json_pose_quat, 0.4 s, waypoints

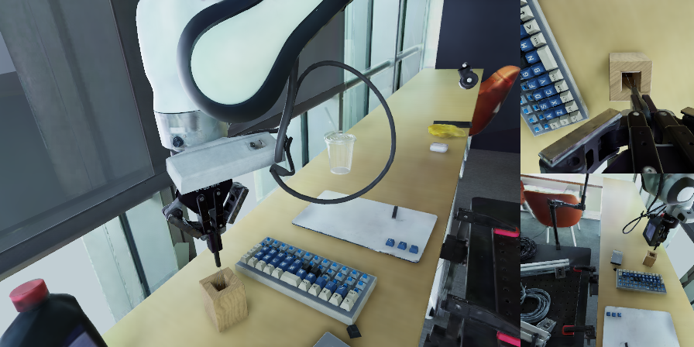R 667 281 156, 0 0 -100, 38 92 0, 8. Camera 352 557 450, 56 -72 -41, -81 -57 -9
{"arm": {"position": [0.667, 0.281, 0.156], "rotation": [0.001, 0.194, 0.981, 0.000], "gripper": 0.008}}

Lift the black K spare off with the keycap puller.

{"arm": {"position": [0.668, 0.281, 0.143], "rotation": [0.002, 0.194, 0.981, -0.001], "gripper": 0.000}}
